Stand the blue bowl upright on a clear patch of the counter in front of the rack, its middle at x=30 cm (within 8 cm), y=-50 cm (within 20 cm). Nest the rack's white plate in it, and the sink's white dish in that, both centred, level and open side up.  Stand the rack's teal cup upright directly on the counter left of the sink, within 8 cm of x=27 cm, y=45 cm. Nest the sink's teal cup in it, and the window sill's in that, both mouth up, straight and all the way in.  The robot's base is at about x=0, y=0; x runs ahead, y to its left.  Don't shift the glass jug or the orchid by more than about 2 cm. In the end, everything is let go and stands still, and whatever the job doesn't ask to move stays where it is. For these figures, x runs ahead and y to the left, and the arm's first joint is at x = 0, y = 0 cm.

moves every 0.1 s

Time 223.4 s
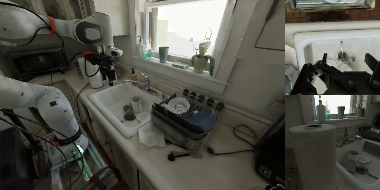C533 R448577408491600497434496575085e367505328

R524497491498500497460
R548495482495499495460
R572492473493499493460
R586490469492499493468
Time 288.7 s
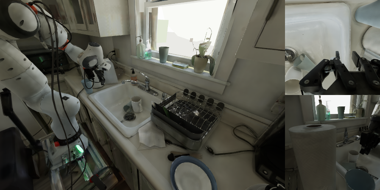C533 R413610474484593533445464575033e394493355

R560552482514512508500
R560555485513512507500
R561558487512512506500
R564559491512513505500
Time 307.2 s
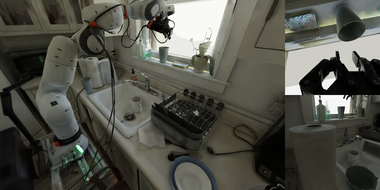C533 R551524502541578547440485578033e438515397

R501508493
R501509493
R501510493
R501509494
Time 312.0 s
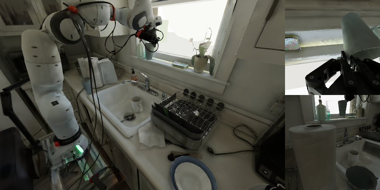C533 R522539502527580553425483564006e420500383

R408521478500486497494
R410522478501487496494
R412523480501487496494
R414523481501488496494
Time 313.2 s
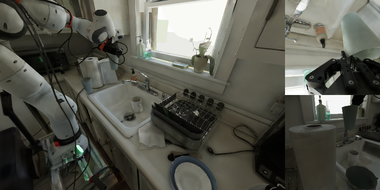C533 R447557493505581559408482533006e391494351

R423519484503488494494
R424519484503488495494
R425519485503488495494
R426519485504488495494
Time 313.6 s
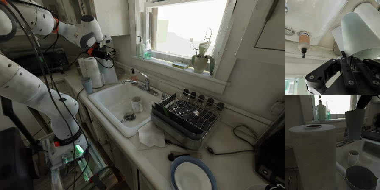C533 R423563490498581559404482522006e386496342

R428519486504489495494e484510470
R430518486504489495494e486510473
R444515488504491495494
R457511490504493494494
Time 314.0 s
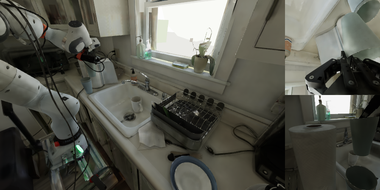C533 R400569487492581559402482511006e384497336

R478506493504496495494
R493502495504498495494
R502499497504500496494
R505498498504500496494
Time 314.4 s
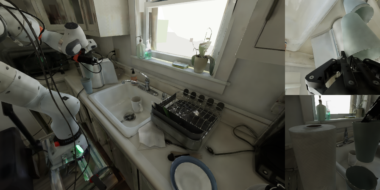C533 R396570486491580559402482509006e384498335

R504498499503500496494
R504498498503500496494
R503499498503500496494
R503499498502499497494
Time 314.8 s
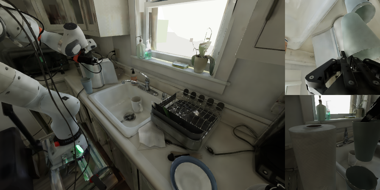C533 R396570486492579560402484509006e383498334

R502500498
R502500499
hold
hold
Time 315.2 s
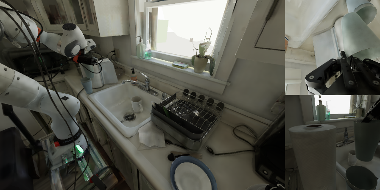C533 R397570485494579561401486508006e383499333

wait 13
R499499502
R499498501
hold
hold
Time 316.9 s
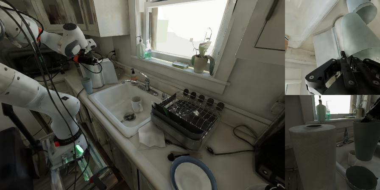C533 R397570486493579561401486508006e383498333

hold
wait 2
R488501503
R476501506501500500494
R464502509
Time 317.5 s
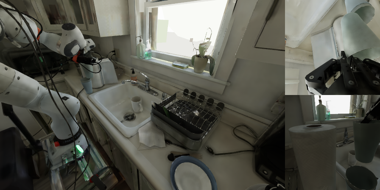C533 R393570487493579561401486506006e382498334

R458502511502502500494
R464508510502502500494
R472513509502503500494
R485525507502503500494
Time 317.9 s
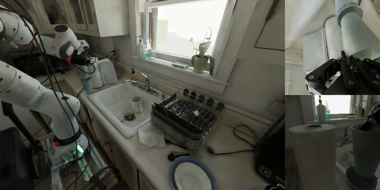C533 R382572489493578562401487505006e381498336

R495535505501503501494
R501545502501503501494
R502549500
R499536498
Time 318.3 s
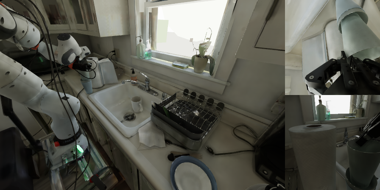C533 R382584490494579562401486508006e383496343

R497533497
R497527497
R497526497
R498521497
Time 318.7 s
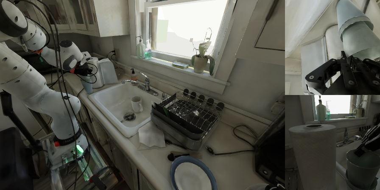C533 R381592490494579562401486508006e385494350

R499518497
R500515497
R500514496
R500513496
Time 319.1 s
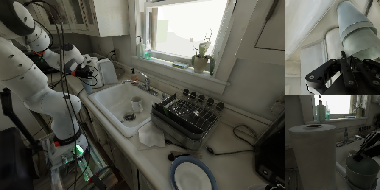C533 R381597491494579562401485508006e387494354

R500512496
R500511496
R500510496
R500508496
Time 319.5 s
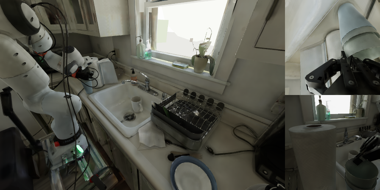C533 R381600491493579562401485508006e389493357

R500506495
R500503495
R500501495
R500500495
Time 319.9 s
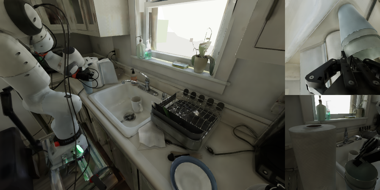C533 R381601491493578562401485508006e389493358

R500500495
R500500495
R500500496
R500499498
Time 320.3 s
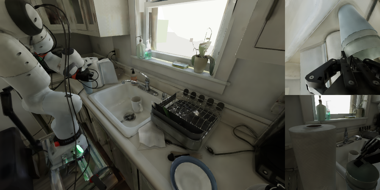C533 R381601490494578563401486508006e390493358

R500499499
R500498499
hold
hold
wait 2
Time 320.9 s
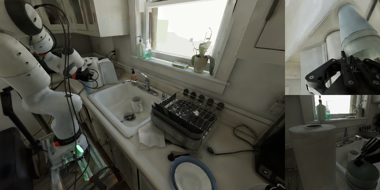C533 R381601490494578563401486508006e390493358

R500500499500500500518
R500500499500500500518
R500501500499500500516
R500501500499500500506
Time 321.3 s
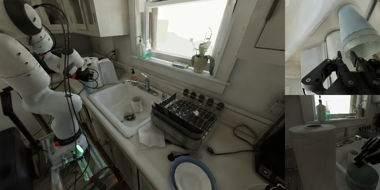C533 R381601490494577563401486508024e390493357

hold
hold
hold
hold
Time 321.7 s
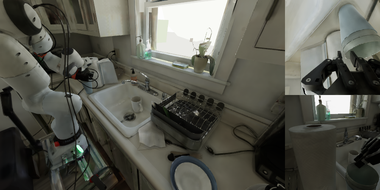C533 R381601490494578563401487508024e390493357

hold
hold
hold
R499491497
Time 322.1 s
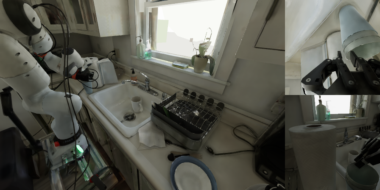C533 R381601489494578562401487508024e389494357

R499482493
R500471488
R501463483
R503459483
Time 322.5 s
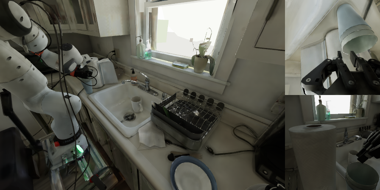C533 R381594488493578562401486507024e387495349

R505458484
R507459487
R508460490
R506472494
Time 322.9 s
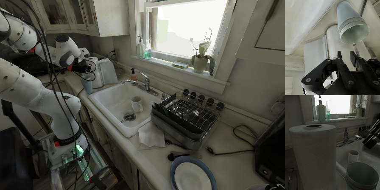C533 R383583484494578562401487507024e382498336

R503482498
R500491501
R499497503
R499499504
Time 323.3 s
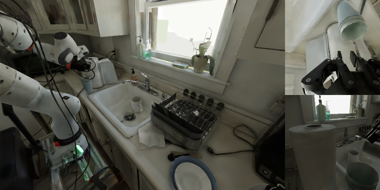C533 R383579483495578562401487508024e381499332

R499499504
R499499504
R499500503
R500500503
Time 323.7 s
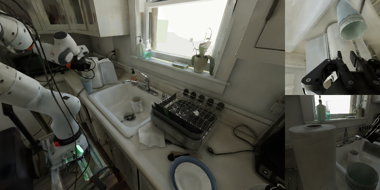C533 R383579484494578562401487508024e381499333

R500501502
hold
hold
hold
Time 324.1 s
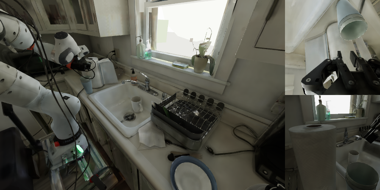C533 R383579484494578562401486508024e381499334

hold
hold
hold
hold
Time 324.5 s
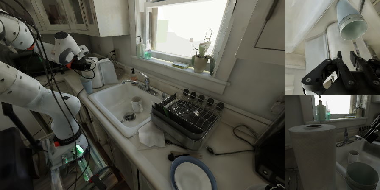C533 R383579484494578562401486508024e381499334

hold
hold
hold
hold
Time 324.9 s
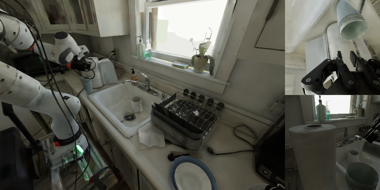C533 R383579484494578562401486508024e381499334

hold
hold
hold
hold
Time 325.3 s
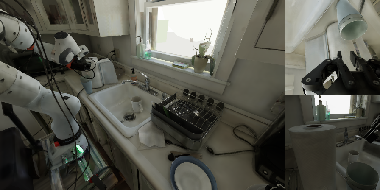C533 R383579484494578562401486508024e381499334

done
